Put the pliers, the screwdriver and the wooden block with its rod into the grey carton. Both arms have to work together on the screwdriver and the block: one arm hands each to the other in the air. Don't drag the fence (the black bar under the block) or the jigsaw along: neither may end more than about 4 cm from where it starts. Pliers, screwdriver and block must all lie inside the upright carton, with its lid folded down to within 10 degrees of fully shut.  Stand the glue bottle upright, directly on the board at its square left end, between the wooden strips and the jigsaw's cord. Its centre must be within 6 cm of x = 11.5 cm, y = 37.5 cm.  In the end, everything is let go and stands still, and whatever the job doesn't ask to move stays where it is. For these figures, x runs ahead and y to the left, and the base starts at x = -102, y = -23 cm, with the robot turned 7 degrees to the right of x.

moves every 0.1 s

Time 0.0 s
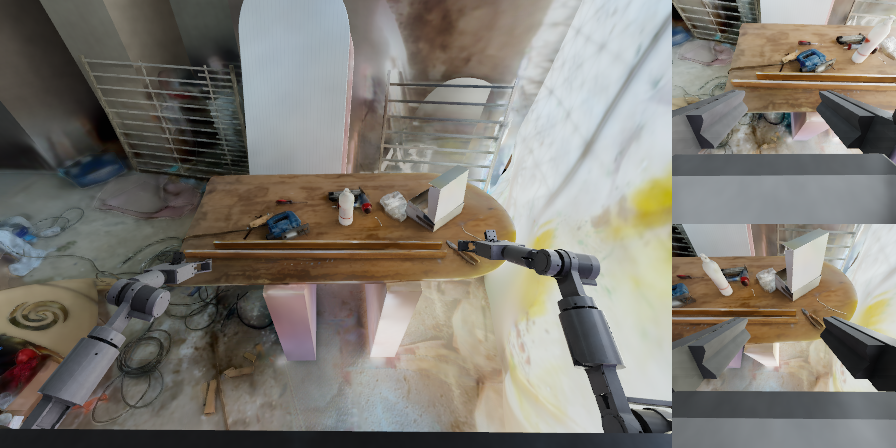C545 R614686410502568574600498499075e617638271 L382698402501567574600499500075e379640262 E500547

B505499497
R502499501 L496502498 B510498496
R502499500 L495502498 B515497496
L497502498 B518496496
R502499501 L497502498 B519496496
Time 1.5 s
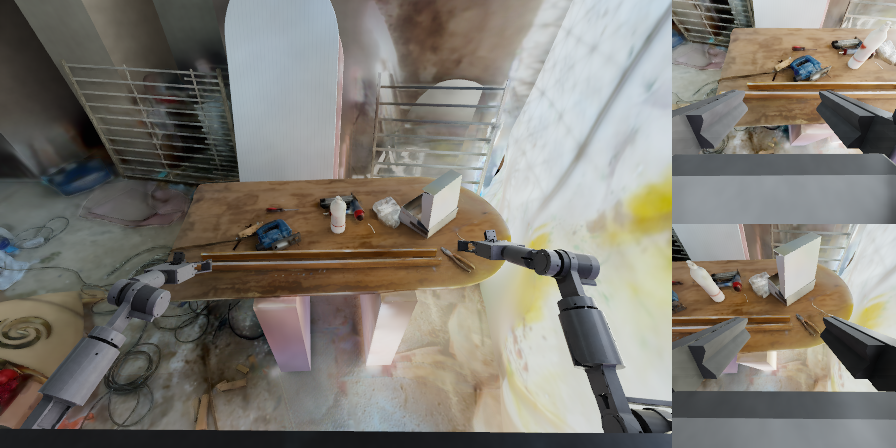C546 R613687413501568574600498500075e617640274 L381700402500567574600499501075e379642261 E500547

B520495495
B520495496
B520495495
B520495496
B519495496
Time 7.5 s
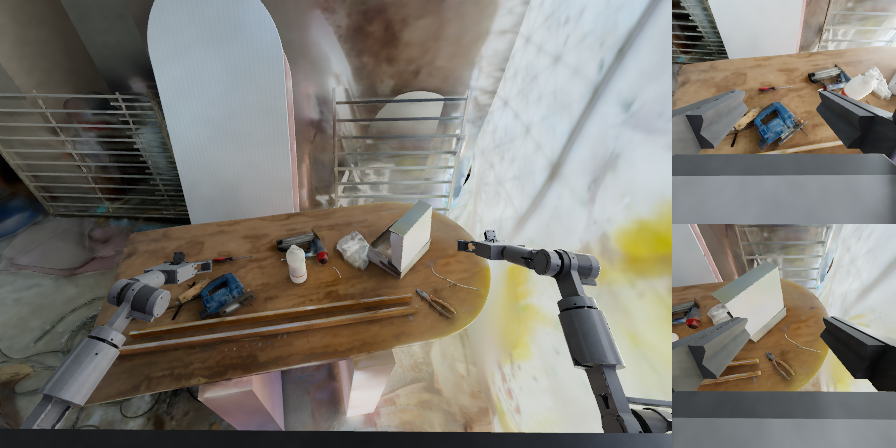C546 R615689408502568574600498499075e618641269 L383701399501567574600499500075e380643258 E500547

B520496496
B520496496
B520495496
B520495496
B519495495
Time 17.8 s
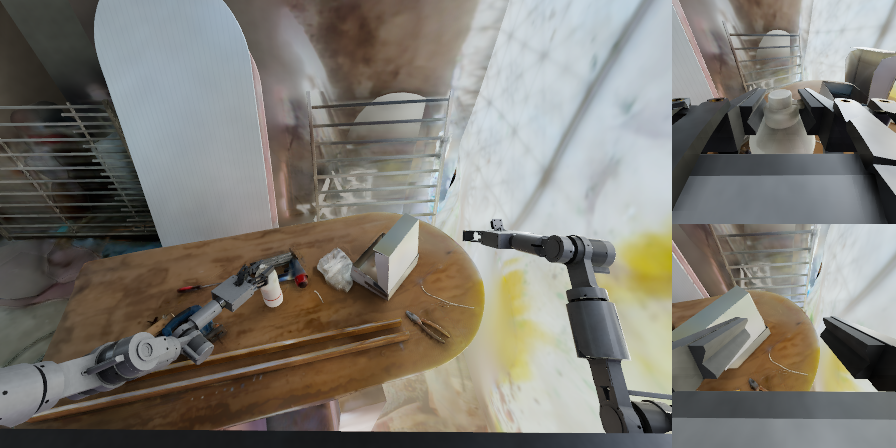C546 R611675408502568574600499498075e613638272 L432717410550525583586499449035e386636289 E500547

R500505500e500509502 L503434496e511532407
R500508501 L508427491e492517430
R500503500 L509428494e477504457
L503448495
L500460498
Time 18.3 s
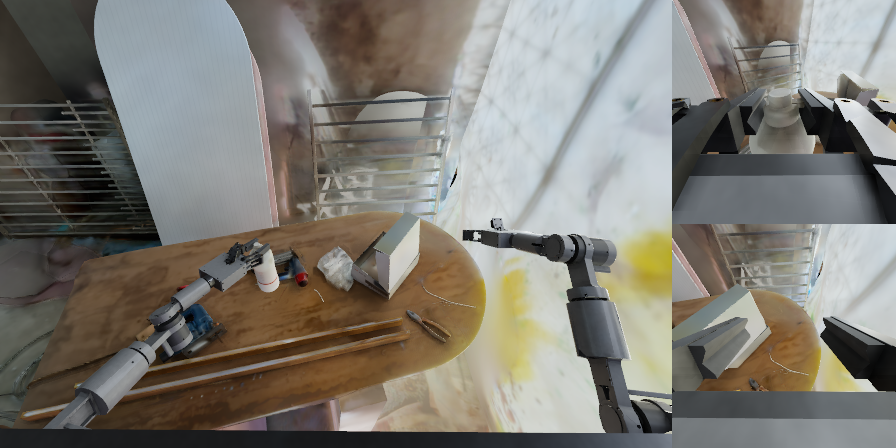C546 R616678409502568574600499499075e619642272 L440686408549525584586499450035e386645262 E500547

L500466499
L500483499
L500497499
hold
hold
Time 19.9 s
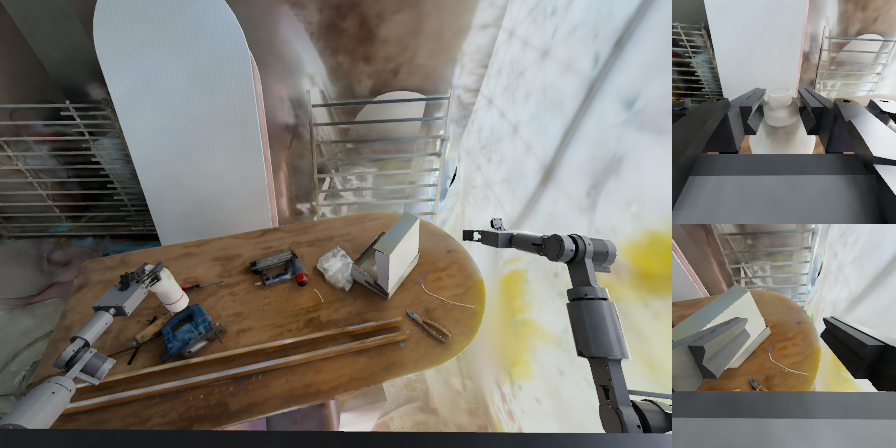C546 R616678409502568574600499499075e619642272 L338706395497530595600495504035e369643251 E500547

L353519426502471500490e490497483
L363515414502470501490e491497484
L378512406501471502490e492497485
L394509404501473502490e493497487
L413506408501476502490e494498490
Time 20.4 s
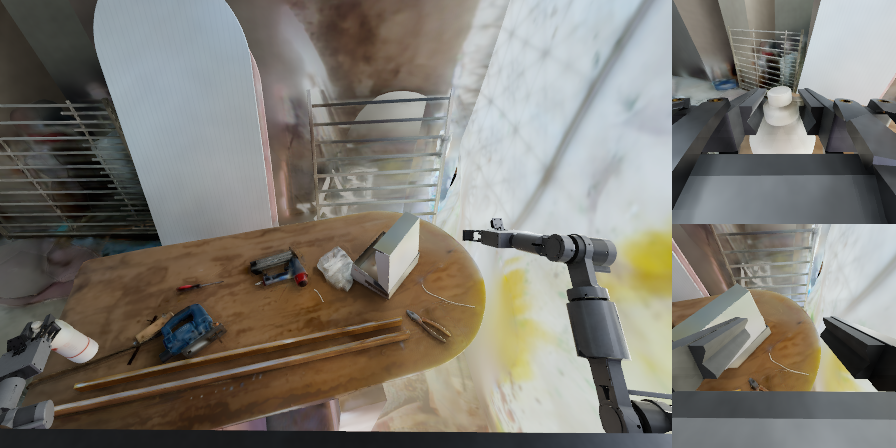C546 R616678409502568574600499499075e619642272 L271714348448528581584498554035e365642243 E500547

L435504421501480503490e496498492
L456503440500485502490e497498494
L475500464500491500490e499499495
L492499488500497500490e500500498
L499499499
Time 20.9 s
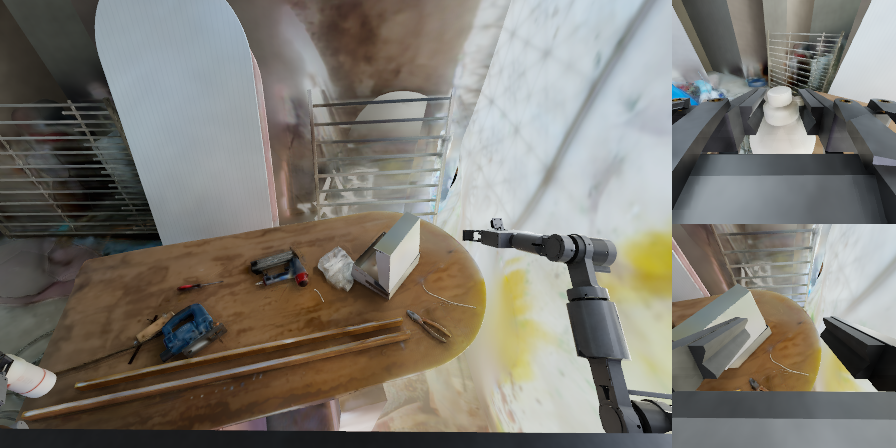C546 R616678408502568574600499499075e619642272 L253715326433527569572500569035e364641241 E500547

hold
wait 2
L500505501
L500511500
L500511501
L500509501
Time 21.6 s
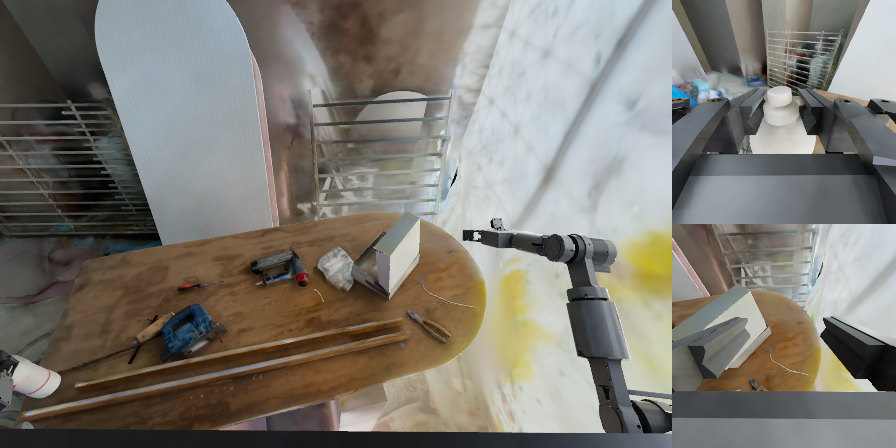C546 R616678408502568574600499499075e619642272 L254719326434527570572500569035e361640244 E500547

L500508501e483494509
L499508502e481494509
L499506501
L499504501
L500505501501500501490
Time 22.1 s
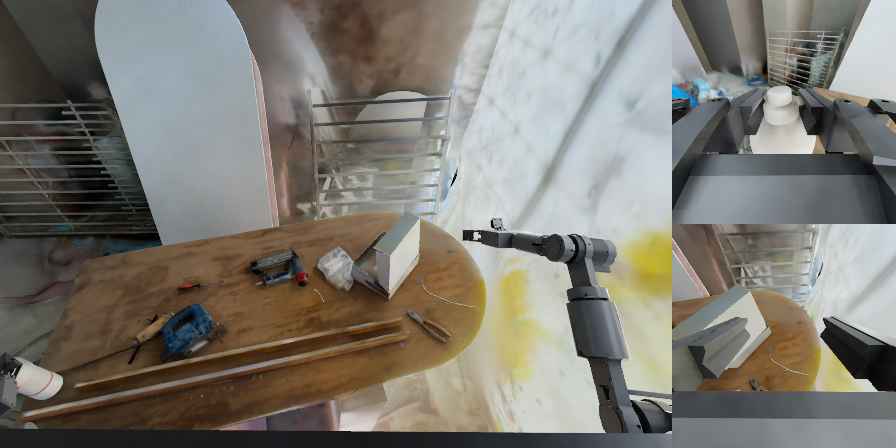C546 R616678408502568574600499499075e619642272 L254723326433527570572500569035e354638248 E500547

L500505501e485495518
L499503502
L499503502
L500503502
L499502503
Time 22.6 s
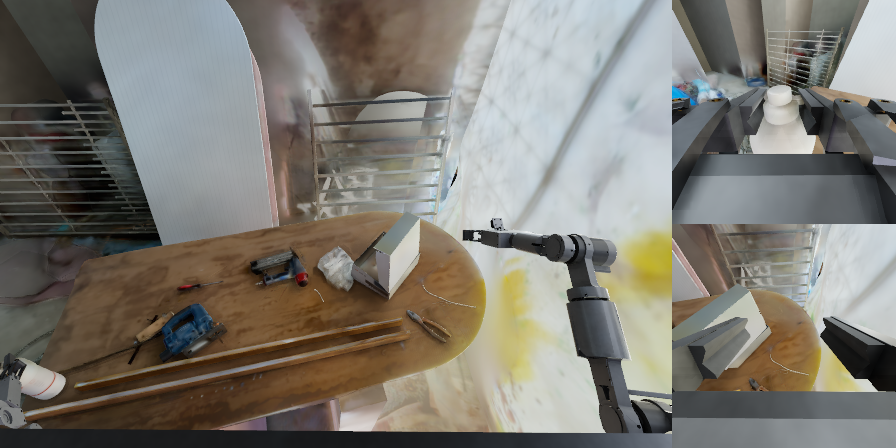C546 R616678408502568574600499499075e619642272 L254725327433526570573500569035e348635257 E500547

L500503502
L500504500
L500503501
L500503501
L500504500
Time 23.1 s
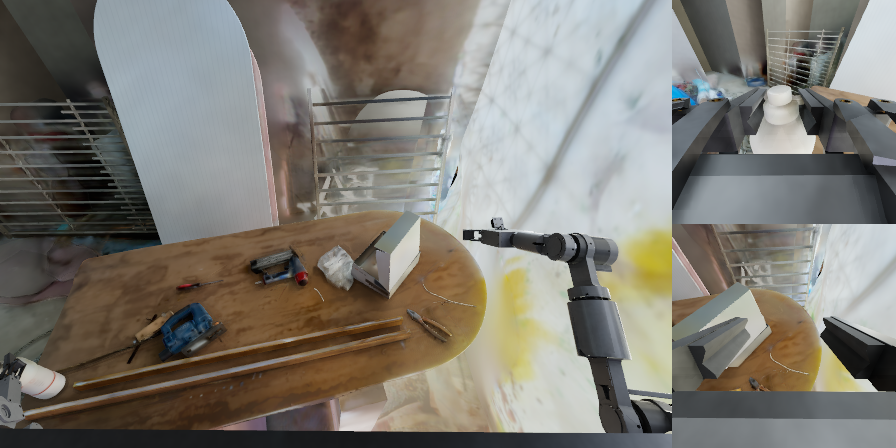C546 R616677408502568573600499499075e619642272 L254725327433526570572500569035e347635259 E500547

L500503500
L500503500
L500504500
L500505500
L500505500
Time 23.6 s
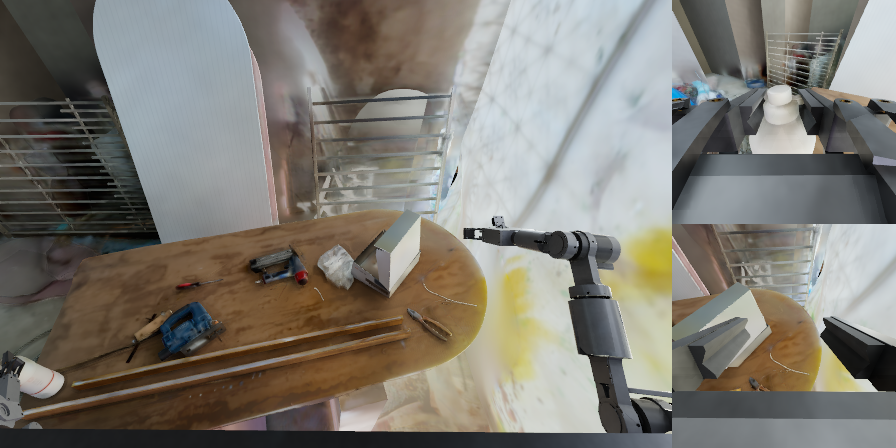C546 R620675409501568573600499500075e625641273 L258722325433524570572500569035e352634257 E500547

L501504500
L501503500
L500503500
L500502500
L501502500
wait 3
L500501500500500500522
L500501500500500500522
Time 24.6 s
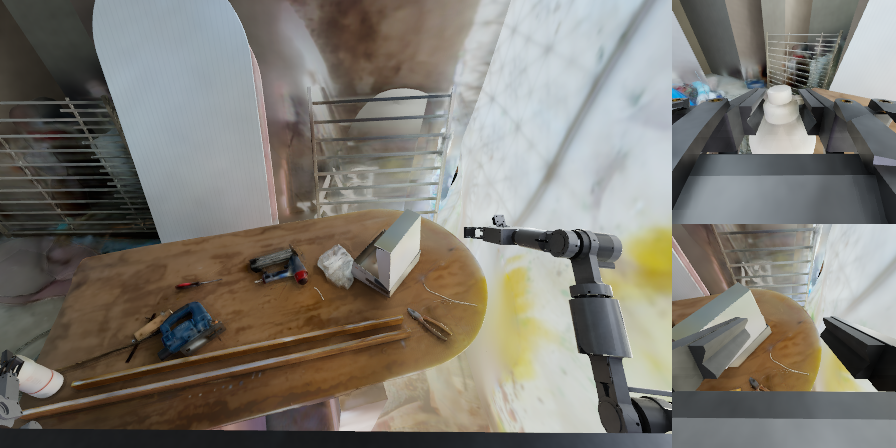C546 R620674409501568573600499500075e625641274 L258722326433524570572500569042e351634257 E500547

L500501500500500500520
L500500500500500500507
hold
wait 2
L503490497
L507479494
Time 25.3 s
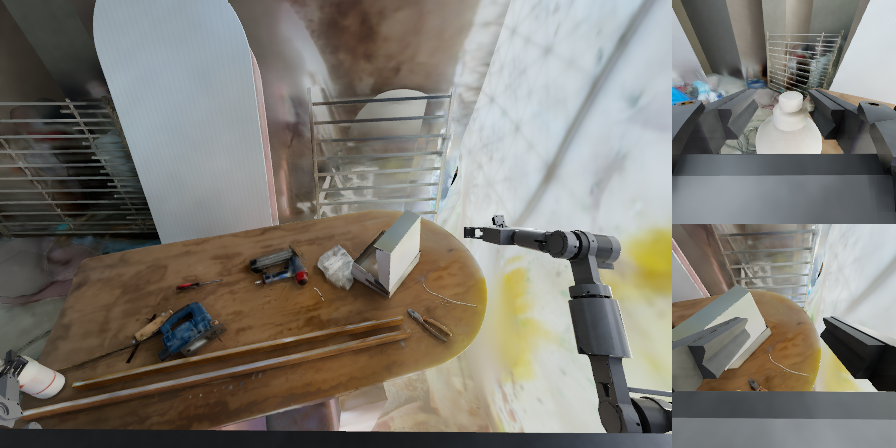C546 R621674409501567574600499499075e625641274 L258721325432524570572500570055e354634254 E500547

R499498500e500505502 L510468490e567525413
Re500509503 L516459486e563520415
R500505500 L521457480e551506431
L519458480e538496450
L513470485
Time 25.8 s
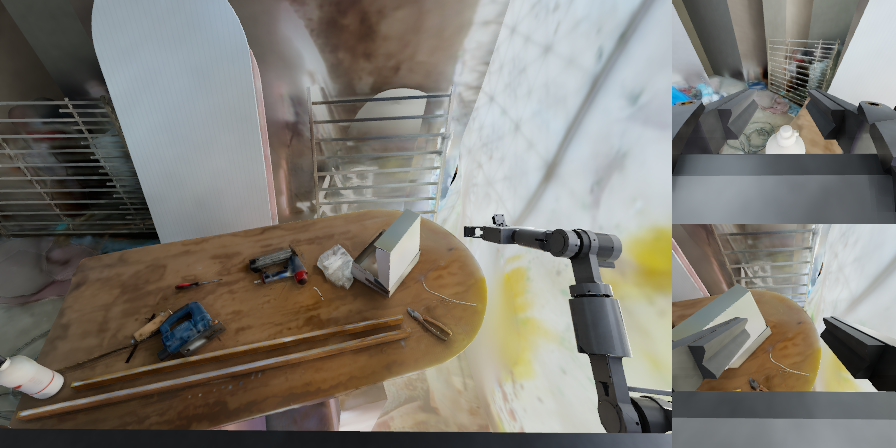C546 R620673409501568574600499500075e624641274 L264700318432524569572500570055e377638223 E500547

L509479488
L504488494
L501497498
hold
hold
R499502502e499500502
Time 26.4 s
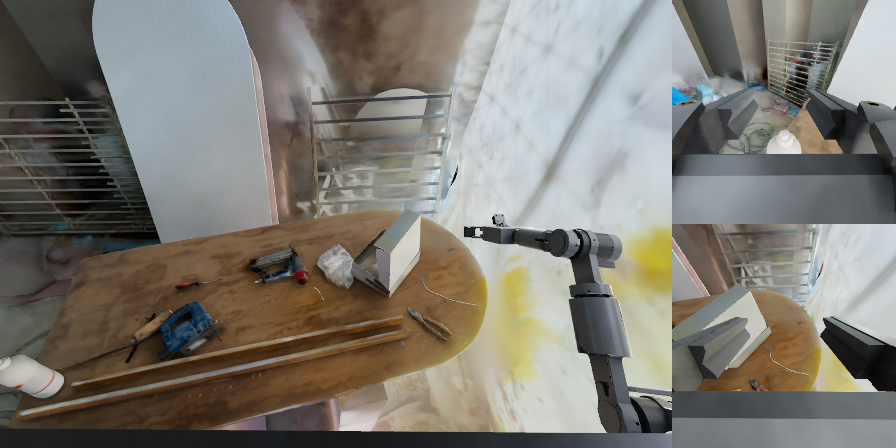C546 R620673409501568574600499500075e624641275 L266695317433524570572499570055e381637219 E500547

R494506507499501501500e495499507
R487512513498502503500e489498513
R479516518497503504500e483497519
R471520522497503504500e478495524
R462522526497503504500e474492527
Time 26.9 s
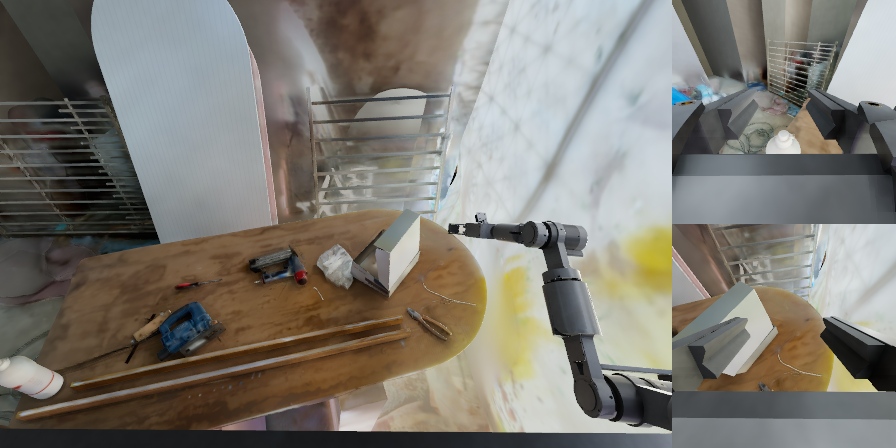C546 R610682418501571570600504494075e616638284 L266695317433524570572499570055e381637219 E500547

R453521528496502505500e471488532
R445519528496501504500e468485534
R439518526496500503500e466481534
R432512525496498502500e464477535
R429507522497498500500e464474533
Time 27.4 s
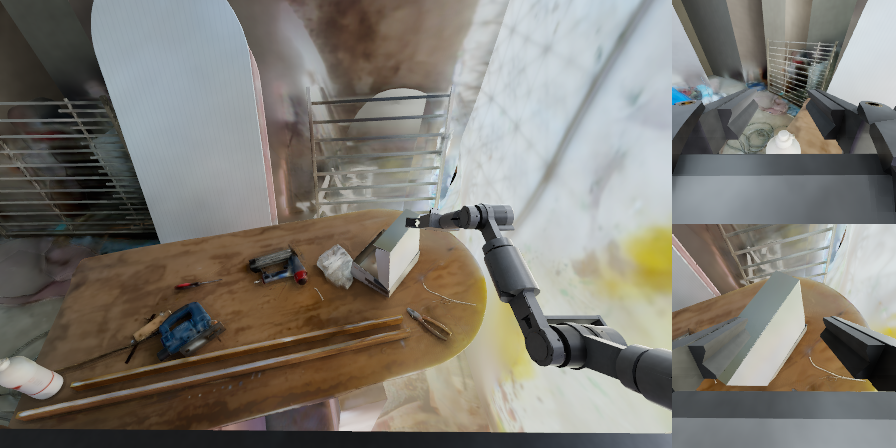C546 R578692431497577564599510493075e599629301 L266695317432524570572500570055e381637219 E500547

R428503519498497499500e464472531
R428498515499495498500e465470528
R432494511500494498500e467469524
R437491507501494497500e469469520
R444489504501494496500e472469518
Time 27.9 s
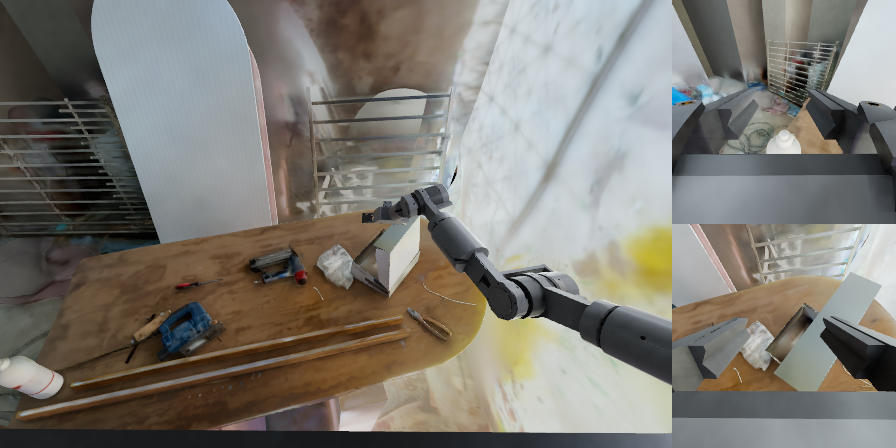C546 R543691437495578563600506501075e582613314 L266695317432524570572500570055e381637218 E500547

R452488502501494496500e476471515
R460490500501494497500e479475511
R469490500502495497500e483479508
R477493499501497497500e488485505
R487495499e494490504
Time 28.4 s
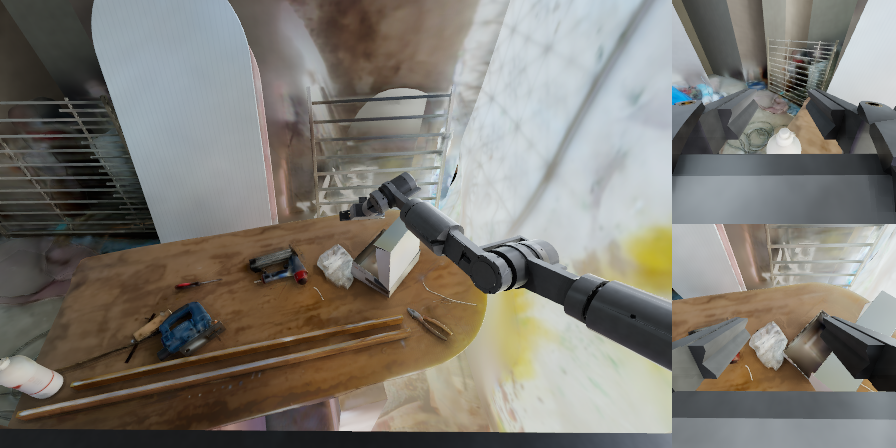C546 R526686437494577564600500510075e572602319 L266695317433525570572499570055e381637218 E500547

R496498501e499497501
hold
hold
hold
hold
R501506501e501500501
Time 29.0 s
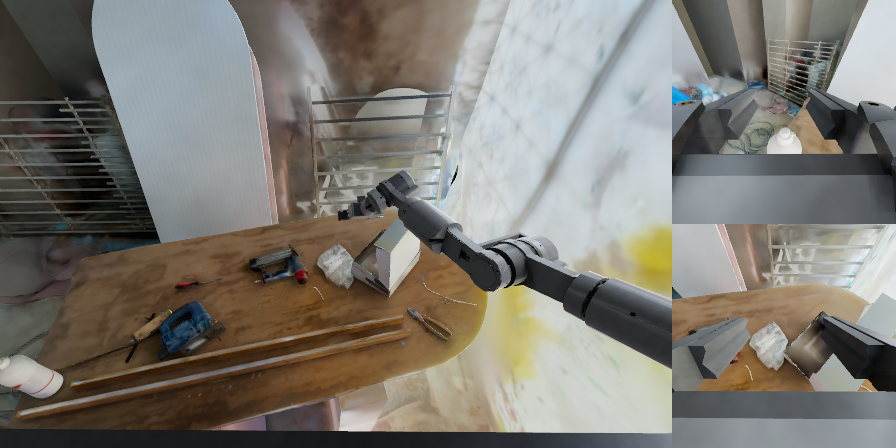C546 R519682437495577564600499509075e565596320 L260691319433525570572500569055e374633220 E500547

R502511503e502494506
R503513503
R503510504e498483510
R503511505
R503511505
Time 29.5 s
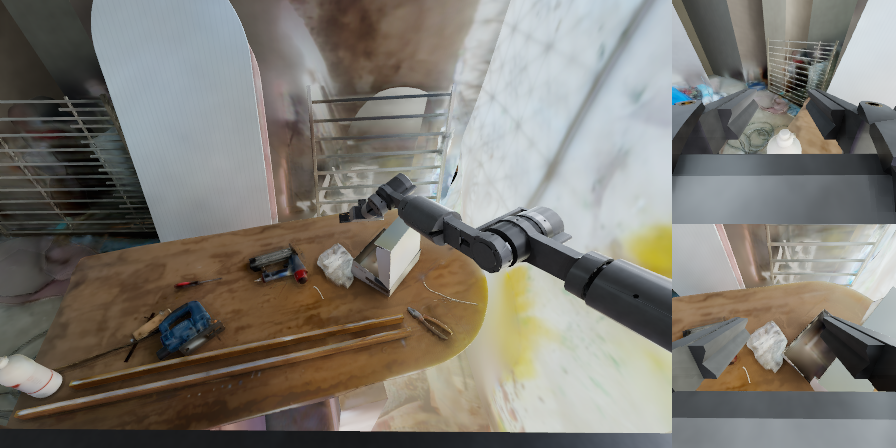C546 R521686439494577564600500509075e566590325 L260689320433524570572500569055e375633219 E500547

R503514504 L500503500
R503514504
R503515504 L500498499
R503515504 L500496499
R502509502e501504501 L500494500
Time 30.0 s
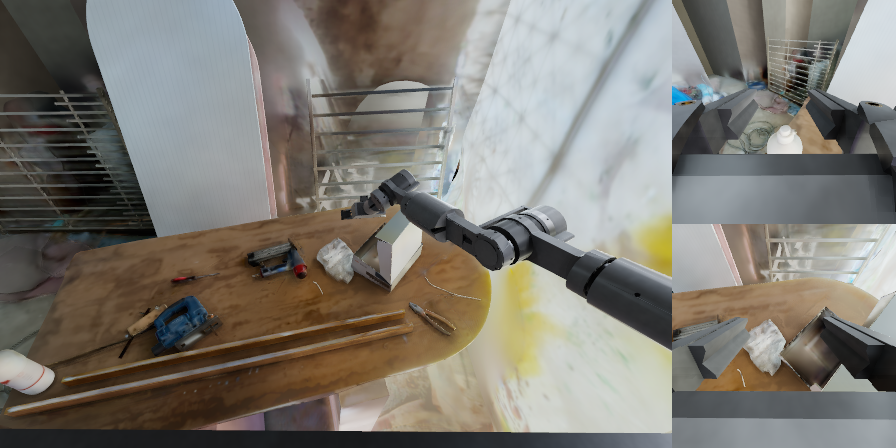C545 R522685441494577564600499510075e567591326 L260683318433525570572500569055e377634216 E500547

R502509502e501504501 L500493500e502504496
R503511503501499500500 L500491500e503506494
R502513503 L501494500
R502510503 L501494500
R502510503 L500495500
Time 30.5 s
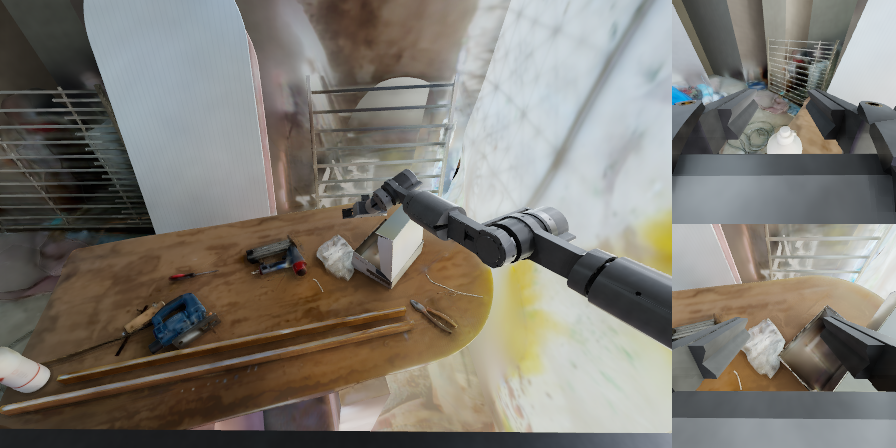C546 R523688443493576564599500511075e568593328 L261680318432525569572500570055e380636215 E500547

R502510502 L500496500
R502509502 L500496500
R502507502 L500495500
R502506502 L500494500
R501505501 L501497500
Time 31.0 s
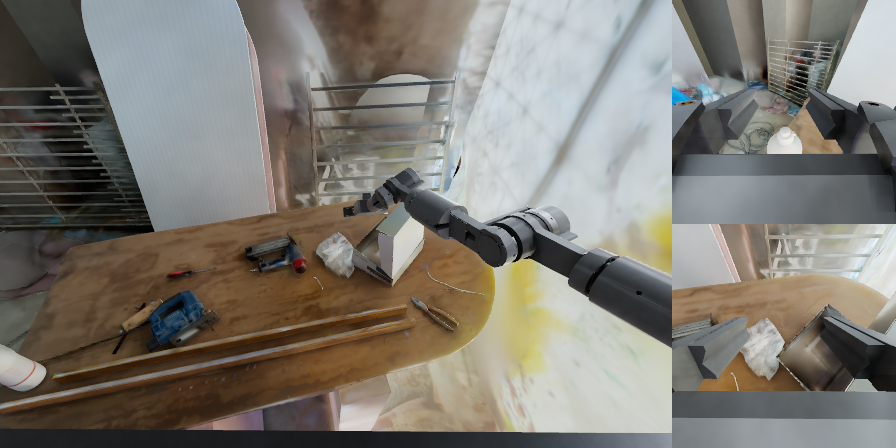C545 R524684441493576564600500510075e568590325 L260673316433525570572500569055e379632211 E500547

R501504501 L500496500
R501505502 L500496500
R501505502 L500498500
R501504502 L500498500
R501505501 L500498500
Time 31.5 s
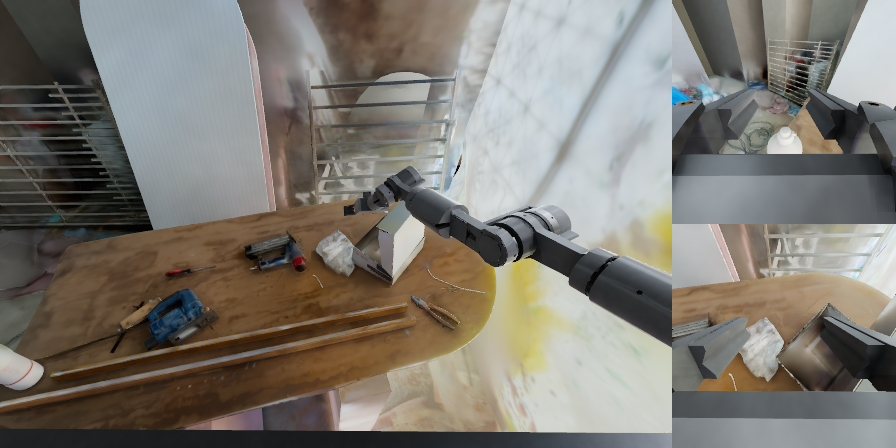C546 R525689448493576564600500510075e570596331 L261676322433525570572500569055e381638217 E500547

R501504501 L500497500
R500503501 L500497500
R501504501
R501504501 L500498500
R501504501 L500497500
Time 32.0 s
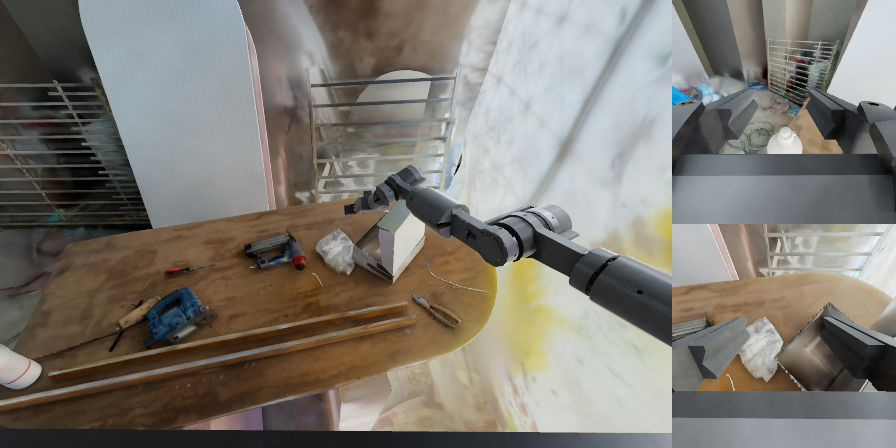C546 R527684447493576564599500510075e571592330 L263669321433525570572500570055e383634215 E500547

R501504501
R501503501
R500504501 L500498500
R501504501e500507499
R501504501
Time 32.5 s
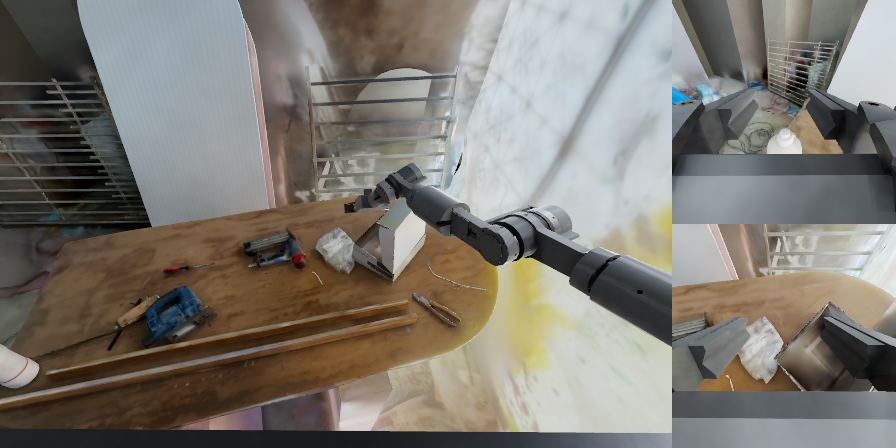C546 R523684447493576564599500510075e568592329 L259666319432524570572500570055e379634213 E500547

hold
L500498500
L500498500
hold
hold
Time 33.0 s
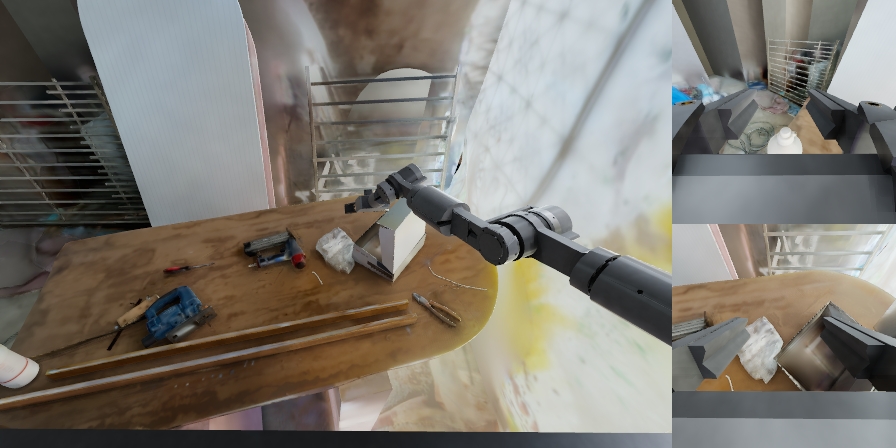C546 R523684447493576564599500510075e568594329 L259667319433525570572500570055e379634213 E500547

R505500496
R509500492
R512503490
R512505489
R511500491
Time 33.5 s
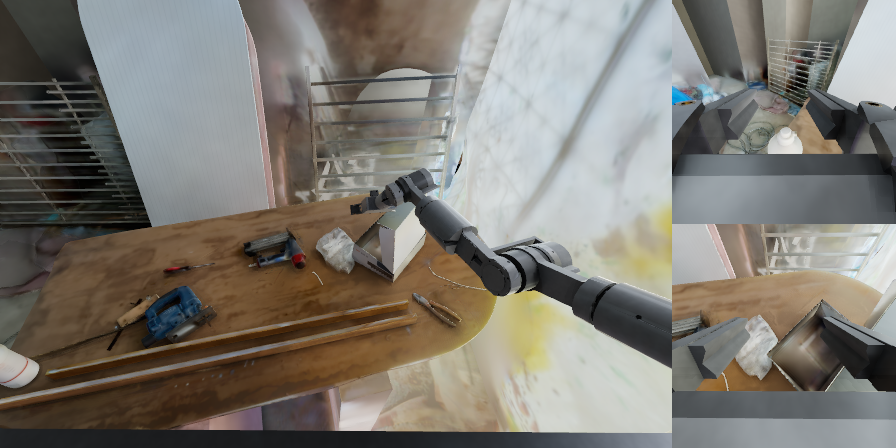C546 R529683444494576565599499510075e572606322 L259667319432525570572500570055e379634213 E500547

R511501490
R511500491
R511501491
R511501491
R511501491
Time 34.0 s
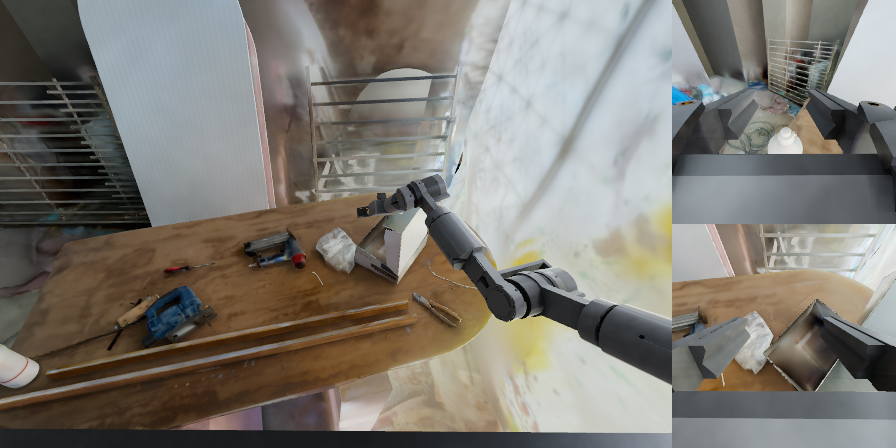C546 R534682439493576565599499511075e575615315 L259667319432525570572500570055e379634213 E500547

R512501491
R512501490
R509501492
R509502492500501500500
R511501491
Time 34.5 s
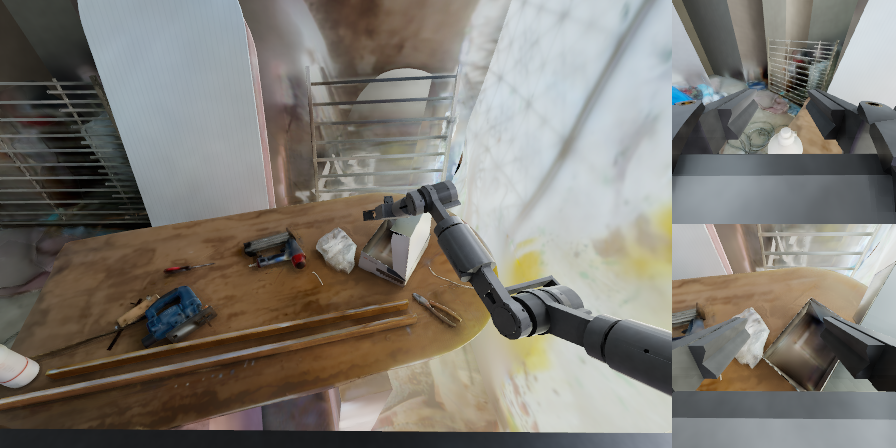C546 R539681435493575565599500511075e578621310 L259667319432525570572500570055e379634213 E500547

R512501490e513511494
R512501490e514510494
R512502491
R512502491
R512501491
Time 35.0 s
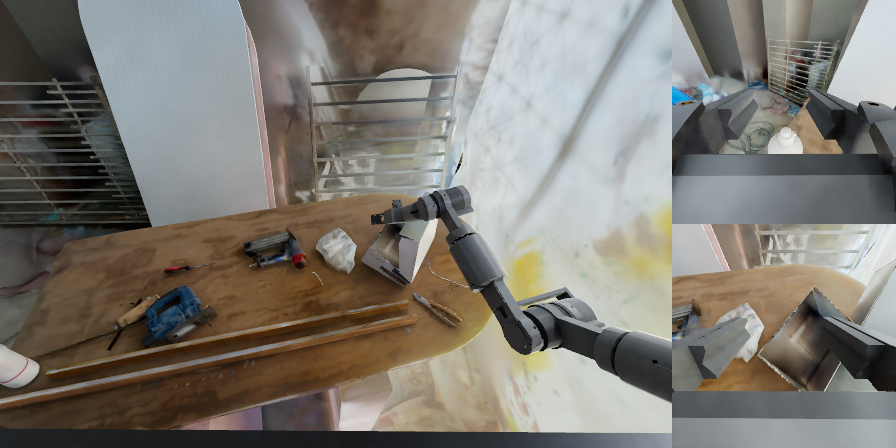C546 R545681430494576565599500510075e583626306 L259667319432525570572500570055e379634213 E500547

R510501492
R510501492
R511501491
R511500491
R511500491
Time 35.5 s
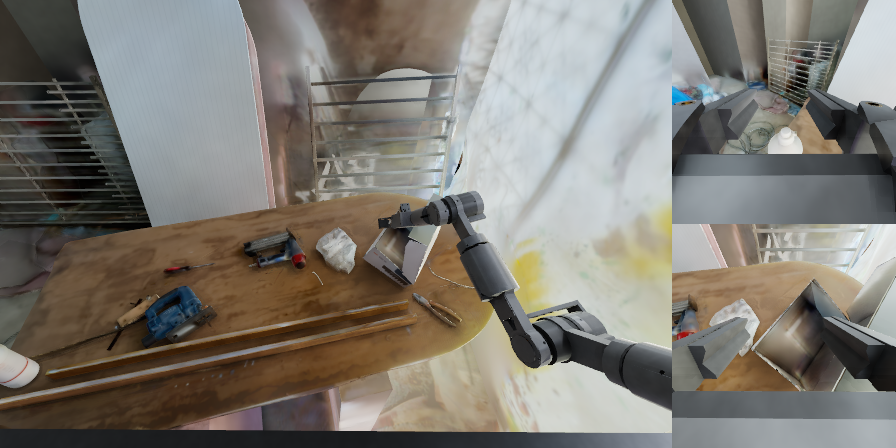C546 R550681426494576565599500510075e587629302 L259667319432525570572500570055e379634213 E500547

R511500492
R510500492e511505496
R509500493e511505497
R508501494
R507501495
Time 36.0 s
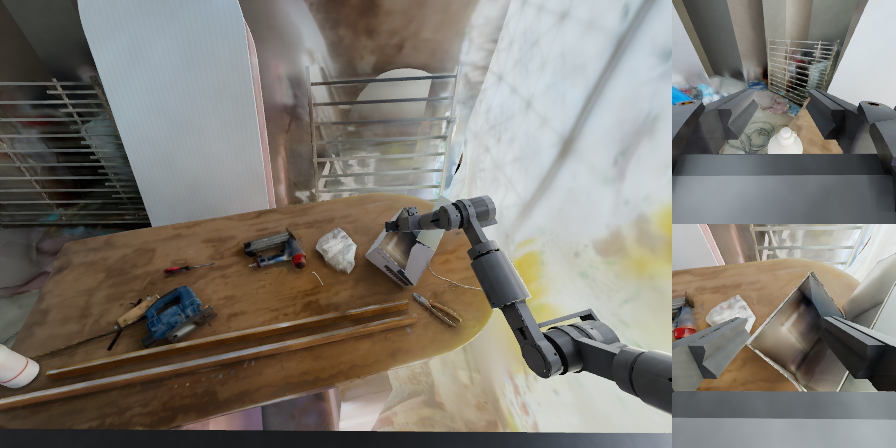C546 R555681422494576565600500510075e591632299 L259667319432525570572500570055e379634213 E500547

R504500497
R504500497
R505500496
R505501496
R505501496
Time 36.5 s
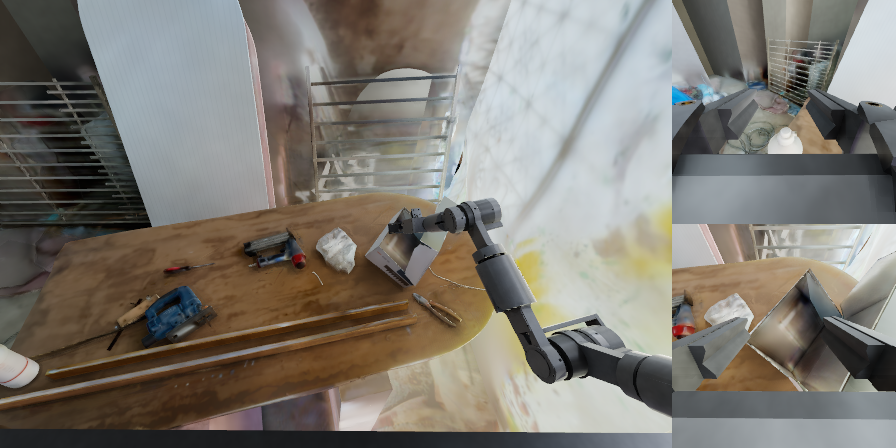C546 R557681420494576565600500510075e593633297 L259667319432525570572500570055e379634213 E500547

R504501496
R503500497
R504500498
R504501498
R503501497
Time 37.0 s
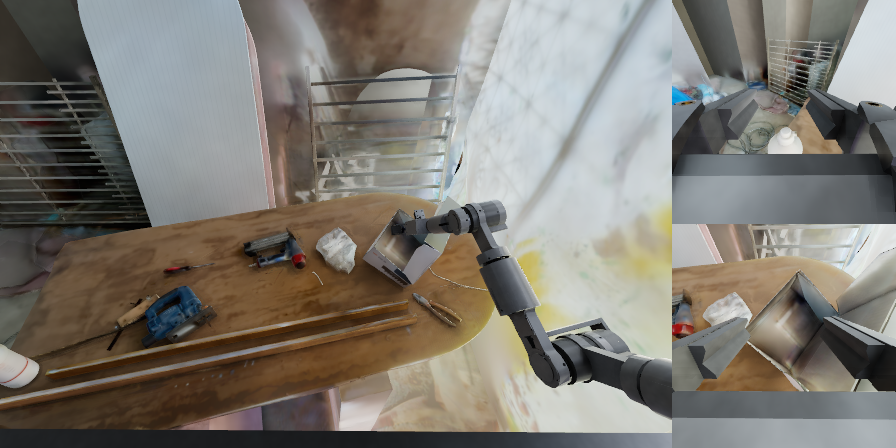C546 R559681419494576565600500510075e594634296 L259667319432525570572500570055e379634213 E500547

R502500497
R503500498
R503501498
R503500498
R503500498
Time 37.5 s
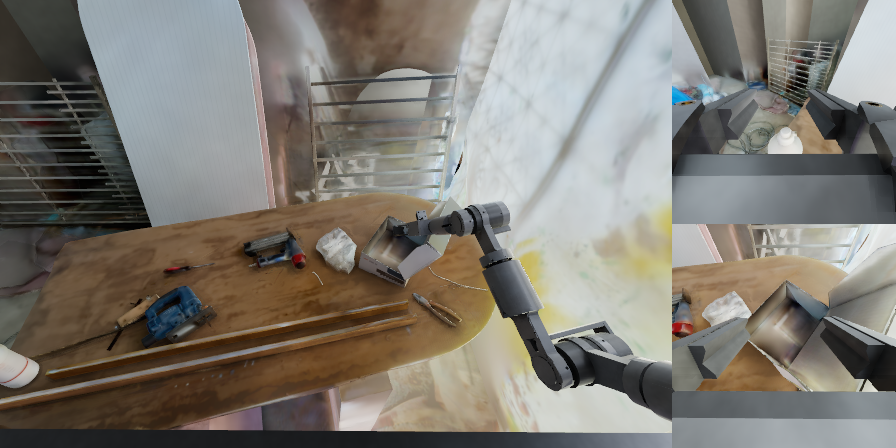C546 R560681418494576565600500510075e595635295 L259667319432525570572500570055e379634213 E500547

R503501498
R503501498
R503500498
R502500498
hold
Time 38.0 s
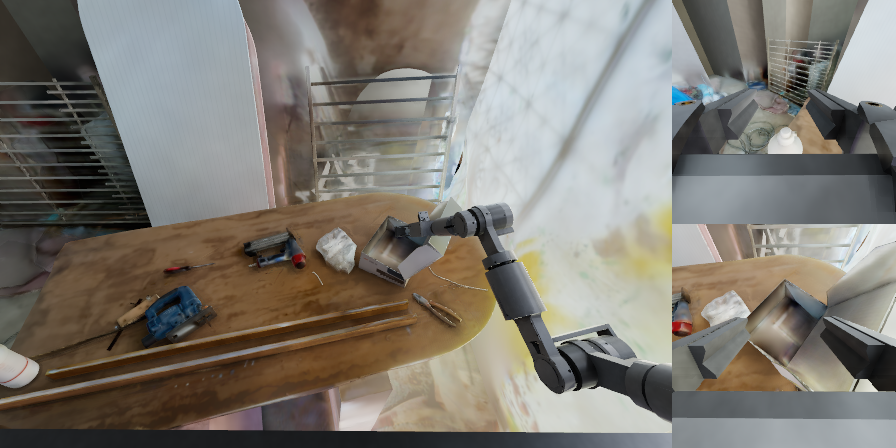C546 R562681417494576565600500510075e596635294 L259667319432525570572500570055e379634213 E500547

hold
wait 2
R495489501500501500489
R490478503500501500489
R491472489500500500491
R494470474
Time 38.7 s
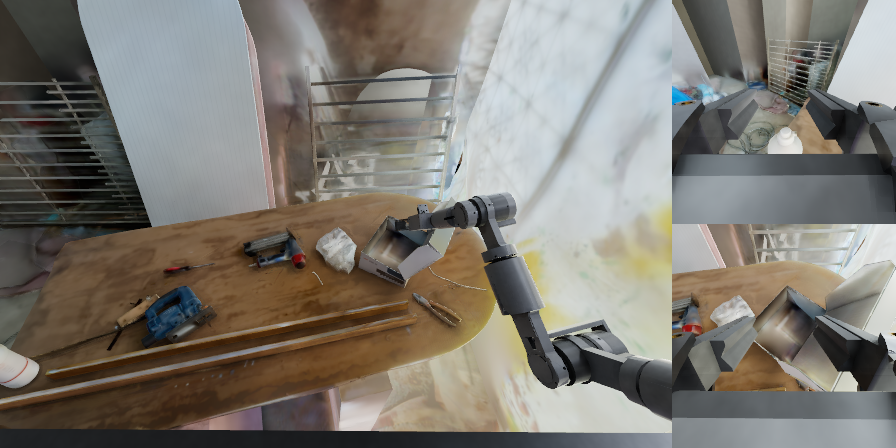C546 R559671414494576565600500509062e593634295 L259667319432525570572500570055e379634213 E500547

R498480478
R500492485
R501494487
R500493488
R500494488
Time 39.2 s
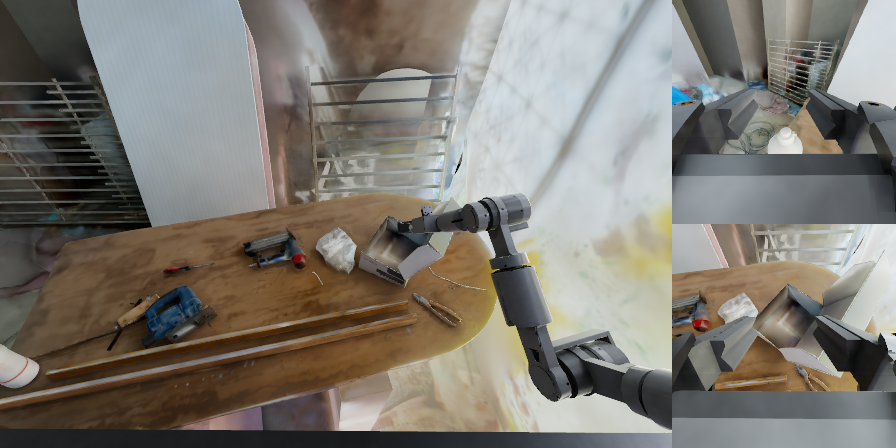C546 R559665406494576564600500509062e593636291 L259667319432525570572500570055e379634213 E500547

R500495488
R500495489
R501495488
R501494488
R500494488
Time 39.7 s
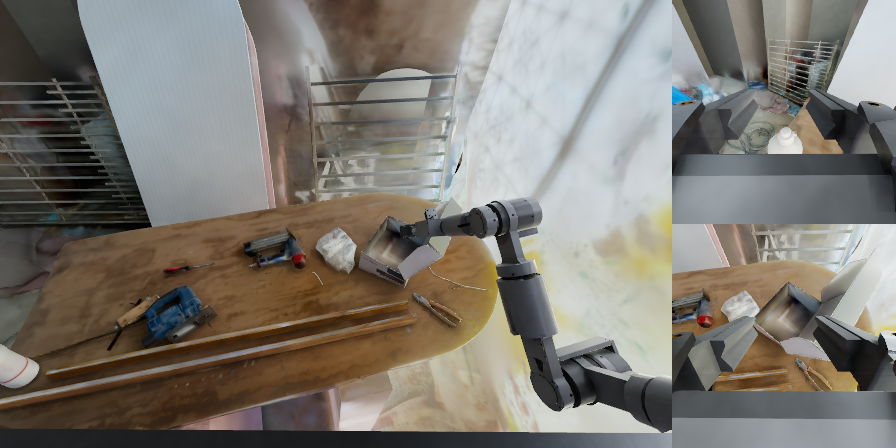C546 R559662399494576564600500509062e593637288 L259667319432525570572500570055e379634213 E500547

R500494488
R501494487e506502497
R500494487e506502498
R500494489
R501495489
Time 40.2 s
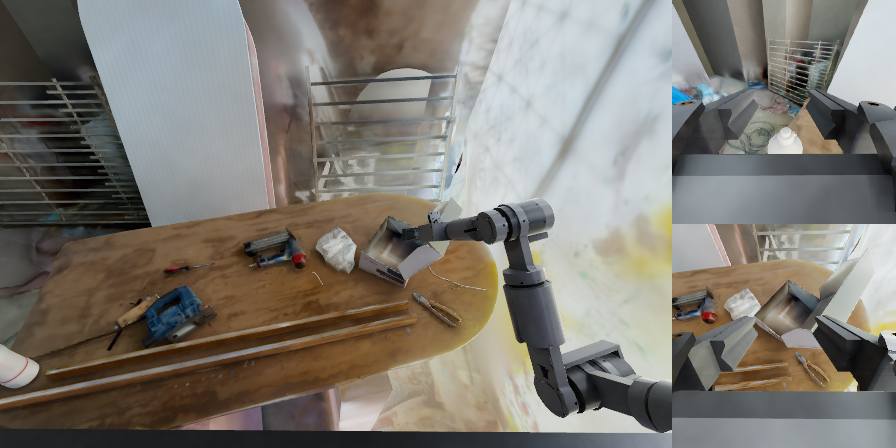C546 R559658393494576564600500509062e594638286 L259667319432525570572500570055e379634213 E500547

R501494488
R500494488
R500495490
R500496491
R500496491
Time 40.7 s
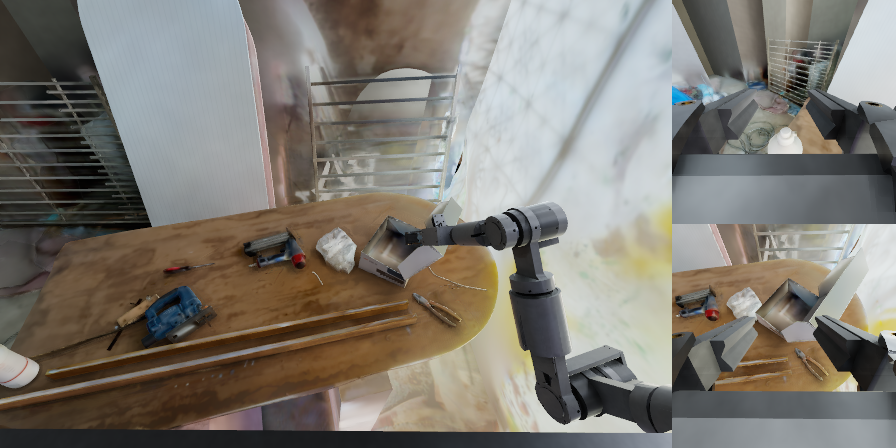C546 R559655387494576564600500509062e594639284 L259667319432525570572500570055e379634213 E500547

R500496492e506501501
R500497493e507501502
R500497494
R501498497
R500499497
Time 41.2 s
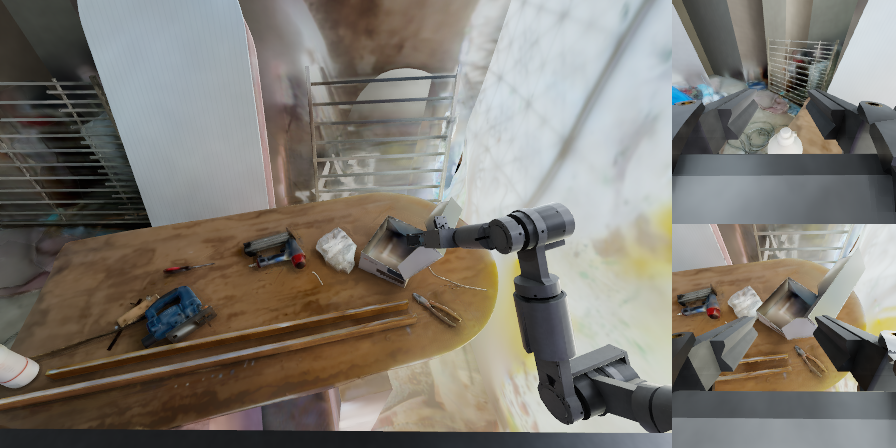C546 R560654384494576564600500509062e595639284 L259667319432525570572500570055e379634213 E500547

R500498495
R500498495
R500498496
R500498496
R500499497
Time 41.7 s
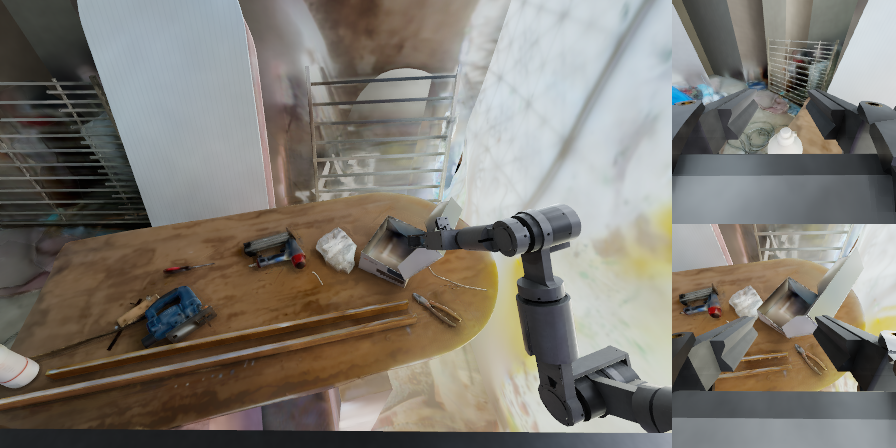C546 R560652382494576564600500509062e596639283 L259667319432525570572500570055e379634213 E500547

R500499497e505500503
R500499497e506500503
R501498498
R500499497
R500499497
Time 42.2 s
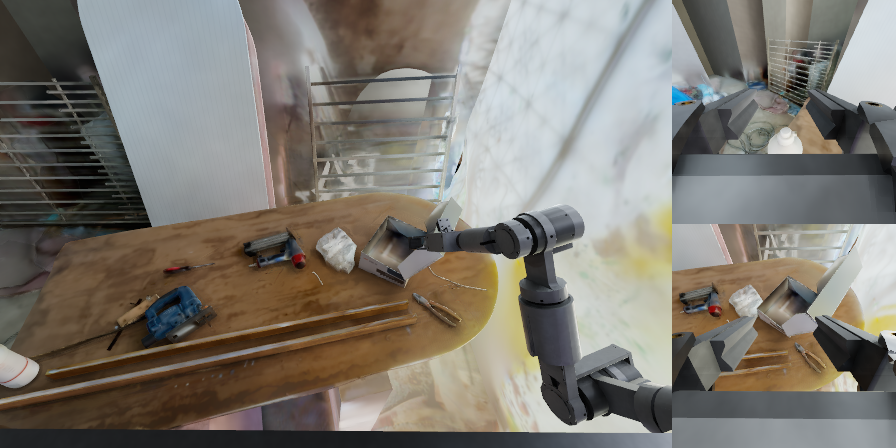C546 R560652380494576564600500509062e597639284 L259667319432525570572500570055e379634213 E500547

R500499497
R500499497
R500499497
R500498497
R500499497
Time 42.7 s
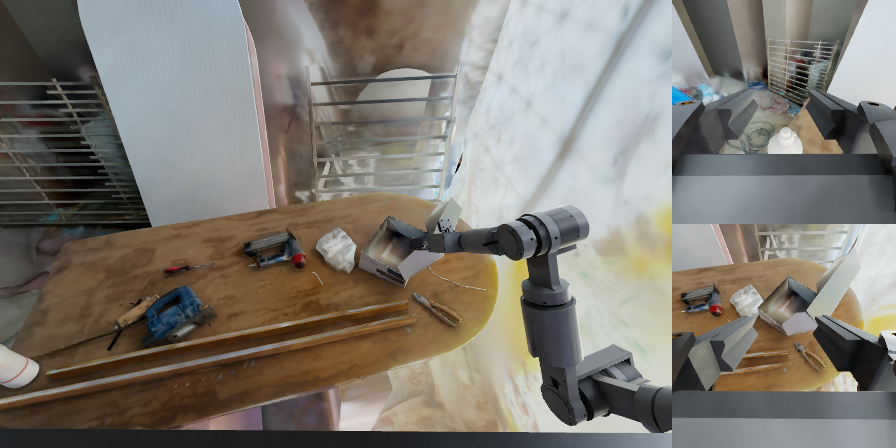C546 R560651379494576564600500509062e597639284 L259667319432525570572500570055e379634213 E500547

hold
hold
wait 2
L505506509498502499500e498501503
L519525534494507498500e493506513
L539546565490513497500e488511527
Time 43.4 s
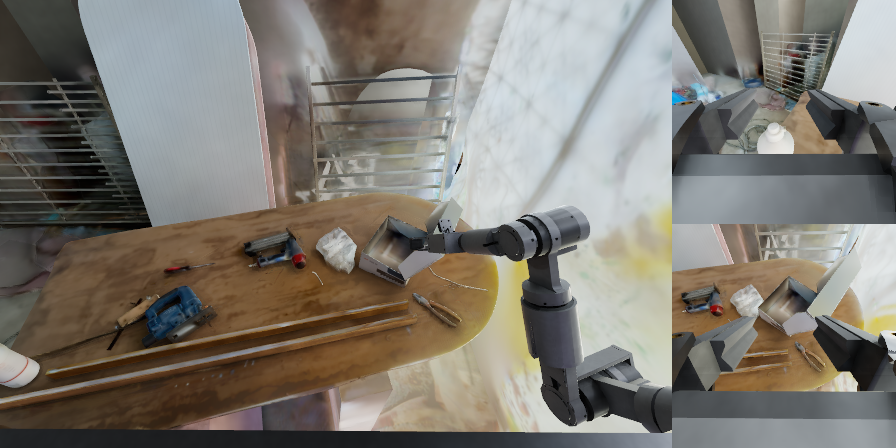C546 R560651379494576564600500509062e597639283 L265674328438531572576503564055e377636218 E500547

L561560592485520497500e484514541
L583566609481527500500e481515553
L599563613479532503500e479513562
L608557607476536508500e479509570
L606547594475540513500e479503575
